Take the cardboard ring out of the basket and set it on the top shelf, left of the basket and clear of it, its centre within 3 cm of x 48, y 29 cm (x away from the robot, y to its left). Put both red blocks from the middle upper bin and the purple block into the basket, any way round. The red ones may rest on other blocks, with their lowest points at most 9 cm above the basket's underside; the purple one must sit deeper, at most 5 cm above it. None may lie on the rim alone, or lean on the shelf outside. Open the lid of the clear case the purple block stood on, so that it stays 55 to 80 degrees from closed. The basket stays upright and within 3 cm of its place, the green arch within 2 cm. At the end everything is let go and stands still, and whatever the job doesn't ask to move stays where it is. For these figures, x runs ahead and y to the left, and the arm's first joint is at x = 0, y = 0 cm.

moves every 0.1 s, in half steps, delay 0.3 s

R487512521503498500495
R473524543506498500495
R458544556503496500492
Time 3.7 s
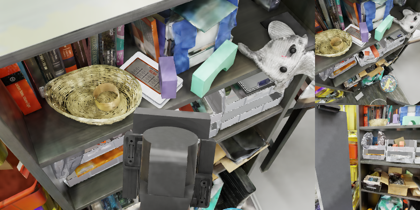C558 R502634301506566575600501491074

R454572555493496502494
R456588552490498502500
R471578530487502502500
R469578529487502502492
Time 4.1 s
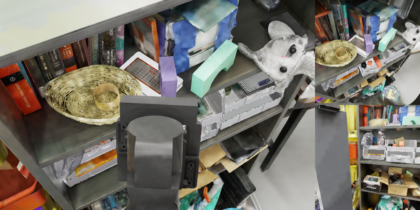C558 R497632311503558582600501495060

R467576540492500501492
R456584552492498501500
R468582530487500499500
R468578530489500501492
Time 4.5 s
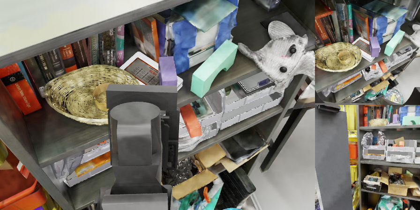C558 R492637320502555583600501497054

R466568542494500500492
R456576552494498500500
R464570535492500501500
R467556540496500502493
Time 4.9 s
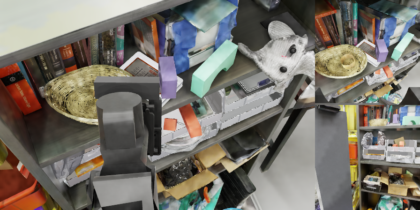C558 R487643327501555584600501499046

R466542553501500501493
R460548566501498501500
R466552545
R470556546493500499495
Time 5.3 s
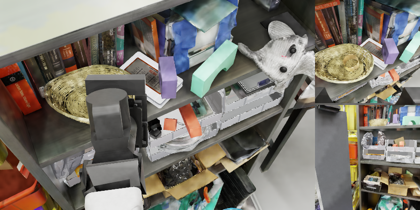C558 R481651337499553585600500501039

R471550557494500500495
R467550573
R475548550
R480552549492500501500
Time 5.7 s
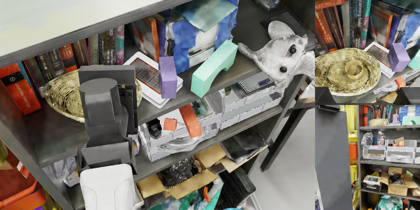C558 R477656344498553584600500502035

R482548553489500501500
R482550556489500501500
R486554546489500501500
R488552529489500501500
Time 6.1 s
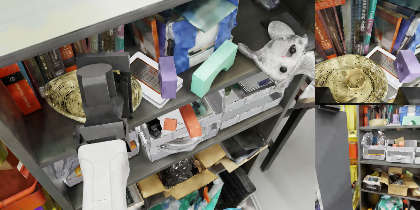C558 R474660356498554584600500503035

R490548523489500501500
R493544520489500501500
R493542520489500501500
R495544514489500501500
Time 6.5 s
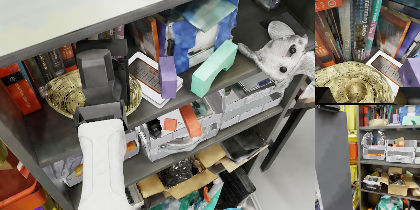C558 R473663363498555583600499503035

R497546513489500501500
R497548513489500501500
R497548513489500501500
R496548510489500501500
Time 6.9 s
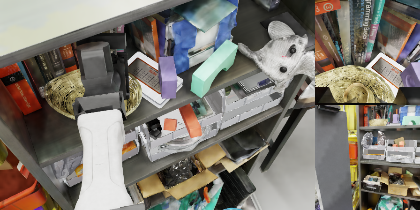C558 R472664367498556583600499503035

R499546504489500501500
R500544500490500502500
R497542497490500502500
R497542497490500502500
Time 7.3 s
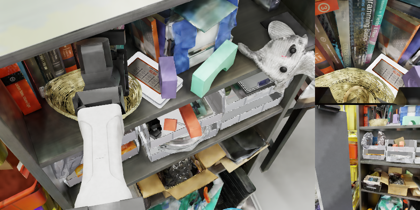C558 R472665369498557582600499503035

R497542497490500502500
R498544496490500502500
R498540493492500501500
R498526496494500500500
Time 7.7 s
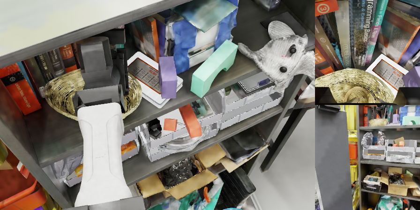C558 R471665370498557582600499503035

R500512494
R500508497
R500506497
R500506497
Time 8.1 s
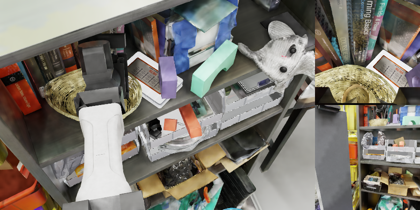C558 R471669369498560580600499503035

R500506497
R500506497
R500506497
R500506497
R500506497
R503506497
R503504497
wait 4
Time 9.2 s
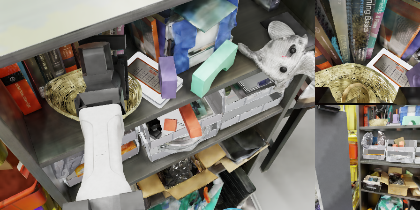C558 R471670369498561579600500503035

R501514514497500500500
R500530530
R501542533494500500500
R502538525
R503524521499500501495
R504510522503500503495
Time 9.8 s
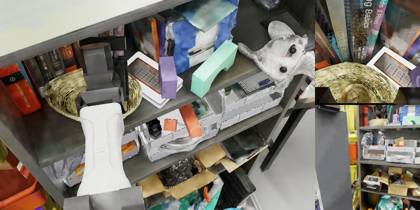C558 R471677371498564577600499503035

R504494522506500502469
R505490518504500501472
R504486517504502501485
R505486518504502501495
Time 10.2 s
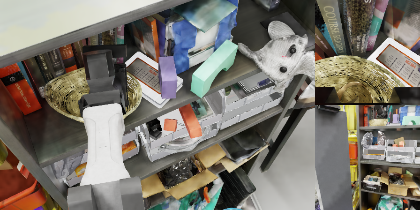C558 R471683371498566575600499504015

R507488517504502501495
R506490514504502501495
R506492511
R506492508
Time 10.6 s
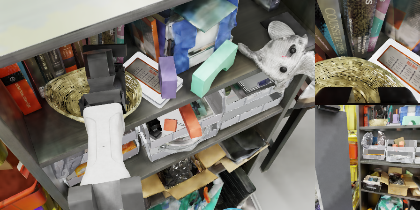C558 R470683372497566575600500504006

R505492507
R503492505
R500466506516500500495
R499442504527500500495
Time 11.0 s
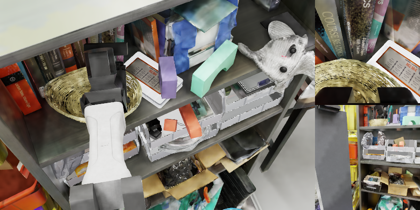C558 R471683373497566575600500504006

R499418483533500499495
R501384469537500498495
R493352462540498498495
R488344457538498496495
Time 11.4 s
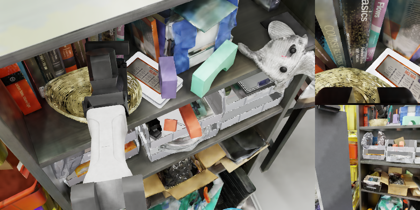C558 R471681375497556582600502503006

R472378438525494496495
R451422419512488495495
R447460424505488494495
R441476421501486496495
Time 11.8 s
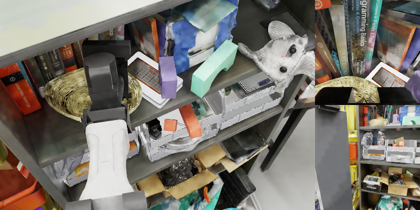C558 R472662372497538592600502502006

R444478415501486496495
R444472410501486496495
R455462430504488496495
R452460431504488498495
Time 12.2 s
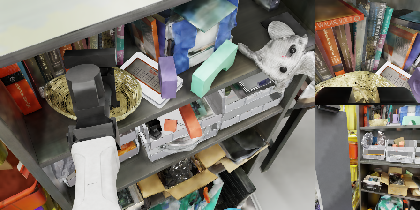C558 R465662361492539592600502508006

R453466423503488497495
R446476410500486497495
R455474430503488497495
R458492433496492496495
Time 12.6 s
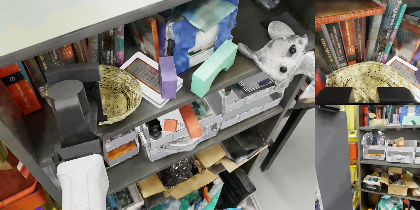C558 R458660352487540591599501513006

R461510433488496495495
R468514437487498497495
R470524449484502500495
R479528460483506498495
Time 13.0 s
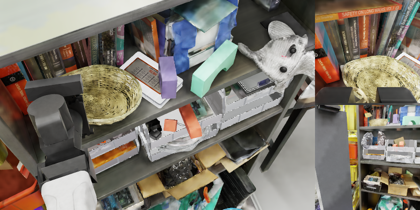C558 R452660345484542589598500518006

R483532468481508497495
R479526479486506498495
R478524489487504499495
R481518491490504499495
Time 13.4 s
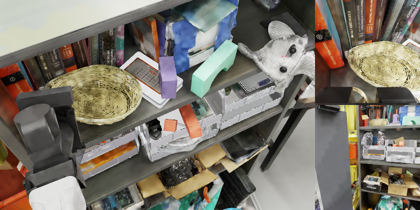C558 R448668338486554583599499516006

R481514494492504501495
R481510491494502500495
R481508491494502500495
R481508488493502499495
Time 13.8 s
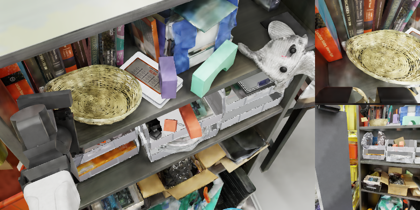C558 R447673337490560579599500513006

R480510490493500499495
R481506491
R484502491
R485496490
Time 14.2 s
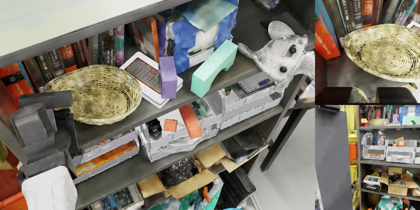C558 R447676337491564577599500511006

R485494490
R485494490
R485494490
R487494491
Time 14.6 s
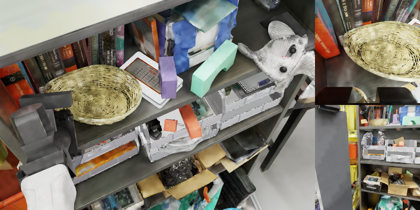C558 R447677337492564576599500511006

R491492495
R499492499
R501492501
R501492501
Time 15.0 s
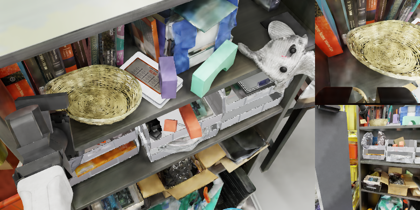C558 R445677336491565576599500513006

R501492501
R500492500
R500492500
R501492501
R500492500
R500492500
R500492500
R500492500
R500494500
R500494500
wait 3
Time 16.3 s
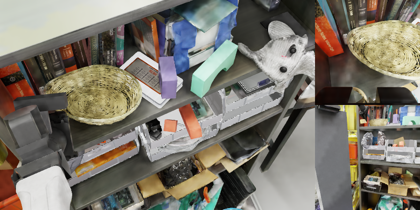C558 R445676336491564576599500512006

hold
R495508514
R488514529
R483522544
R482544548
R490574529488502495495
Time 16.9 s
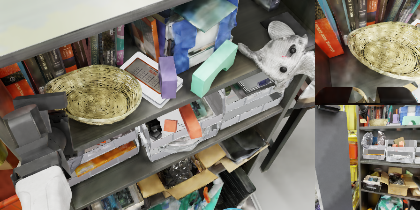C558 R444675336490564577599500512006

R498588514487502494495
R503574505488502495515
R503556505493500496515
R502540507496500499514
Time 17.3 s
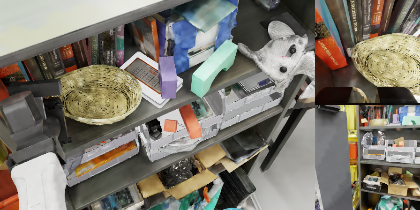C558 R441676343490562578599501512006

R503538505
R504540504494500498500
R503542503494500498500
R503538500494500498500
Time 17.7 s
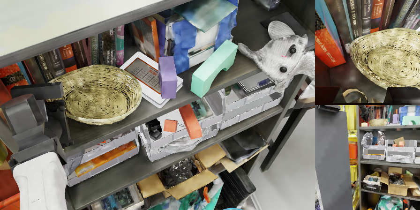C558 R441677343490563577599501512020

R503526500
R500510500
R498474506506500502500
R495444509512500505500
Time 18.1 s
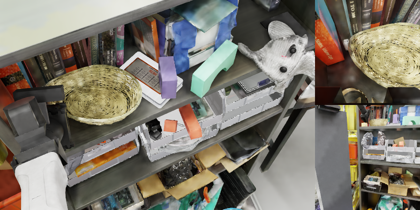C558 R441682343491565576599500512020

R502420504516498506500
R507396498523498507500
R529376480530496505500
R551378457531494501500
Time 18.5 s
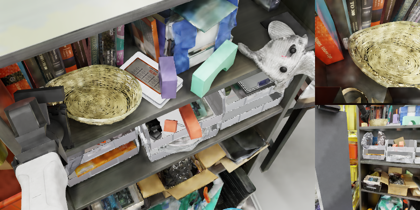C558 R441682344491564576599500512020

R576412460521494497511
R592446475512494495511
R580474485505496494505
R576488493501494493512
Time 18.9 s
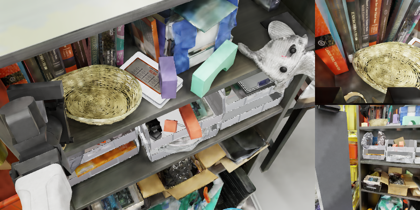C558 R445664342487549586599503513027

R572486500501492496513
R577480504503492497506
R564478500503494497500
R562478502505492497513
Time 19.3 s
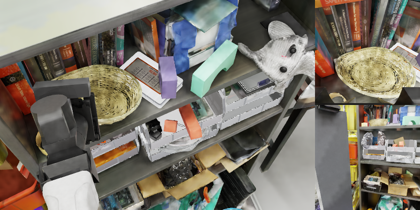C558 R458662343489549586599501512046

R564476503505492497513
R573476508504492498505
R563478505504494498500
R559478512507494498507
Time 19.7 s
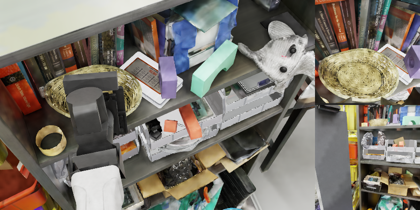C558 R470662347489548587599501512060

R558480522510494498507
R563480529510492498500
R555488525508494497500
R556500531508496497500
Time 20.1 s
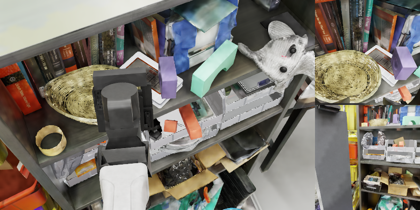C558 R482661349489547588599502512066

R550504534510496498500
R547506534510496498500
R550504528510498498500
R535500521507498498500
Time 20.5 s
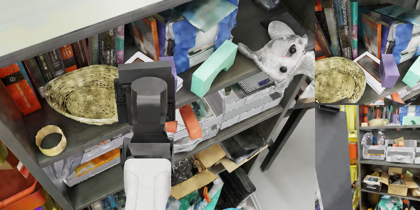C558 R492660355489542590599502511065

R525498517507496498500
R519496517507496498500
R521498516505498497500
R522500514
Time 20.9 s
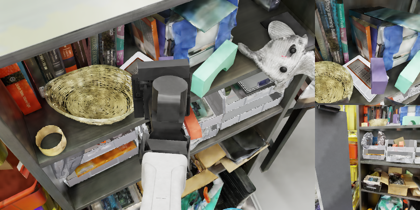C558 R499661359490538592600502510065

R519498512504498498500
R519496512505498497500
R520498510
R520500510504500498500
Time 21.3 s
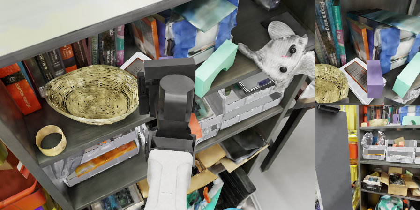C558 R501662361490536593599502510065

R515498508
R509498505
R506496502
R506494502
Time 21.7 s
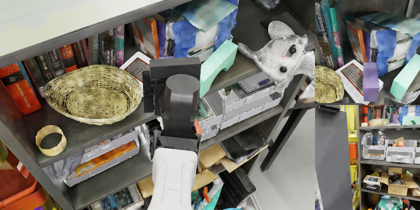C558 R504662363490534594600502509065

R506494502
R504494501
R504496501
hold
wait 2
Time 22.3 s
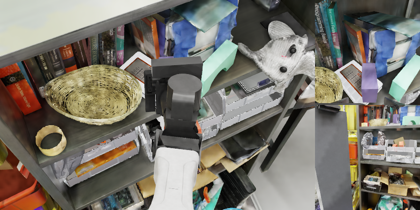C558 R504662363490533594600502510065

hold
hold
R500502521
R498506541500498500500
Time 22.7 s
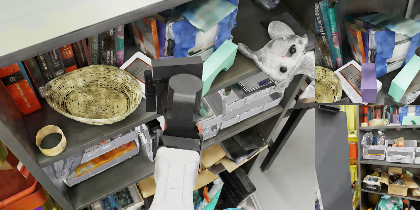C558 R504662363490533594599501510065

R496514558
R492524563
R489532552496498499493
R490534539497498500493
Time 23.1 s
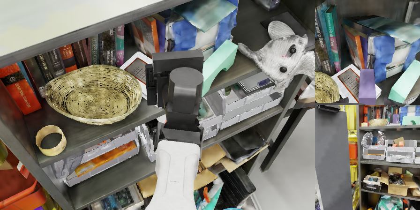C558 R505661370490531594599501510065

R489538522497498500494
R485542514
R486532506
R485518502
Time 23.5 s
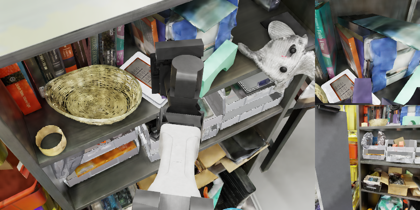C558 R506665377490532594599501510055

R485506502499498499460
R485500502500498500460
R485500502500498500463
R484504500499498501473
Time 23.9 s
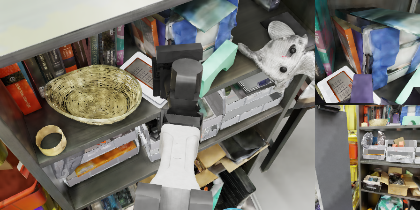C558 R506669378490533594599501510037

R484504500499498501473
R486504501499498501473
R490504499
R496504499
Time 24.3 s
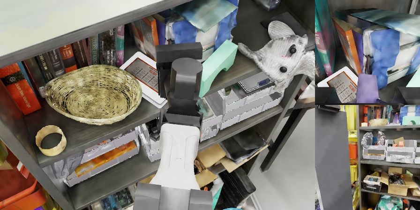C558 R506669378490533594599501511028

hold
hold
R498484493503502500490
R495466488506500500490
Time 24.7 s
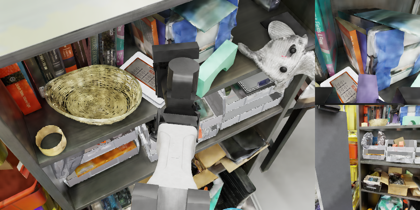C558 R504669378489533594599501512028

R492434482511498499490
R491402474517496502490
R493382475520494502490
R495372482523492504490
R498400485519494503490
R502436486510496504490
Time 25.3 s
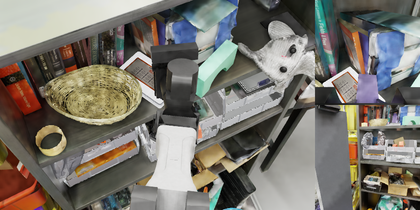C558 R503664377487530595599500513028

R476460482507492504490
R450464477507488504490
R426462472507484504490
R405460469507482504490
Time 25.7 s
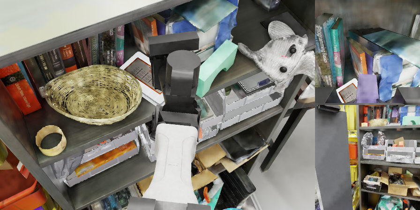C558 R501655377484524596599500517028

R408454471507482504490
R413454471509484505490
R422456471509486505490
R430464470507488504490
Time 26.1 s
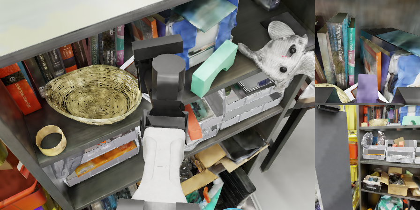C558 R488656375475523594597500526027

R425468470506490502490
R429468472506490502490
R436466473507492504490
R452464476507496504490
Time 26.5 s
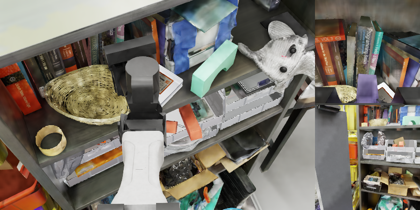C558 R475655373467520592594500534027

R478464480504500504490
R488466481
R489466482504502504490
R486466482504502504490
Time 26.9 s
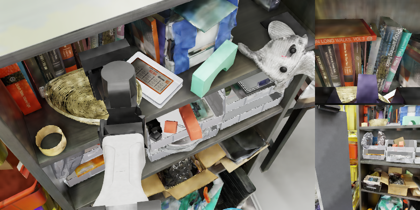C558 R464656371461519590592501540027

R482466481
R485468481
R489470482506502502490
R491470484
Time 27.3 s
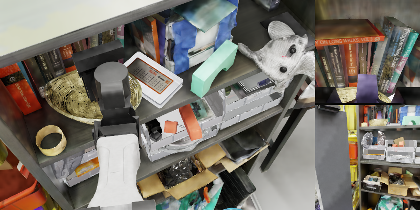C558 R461656371460519590591501541027

R493470483
R498472485
R502472486
R506470487
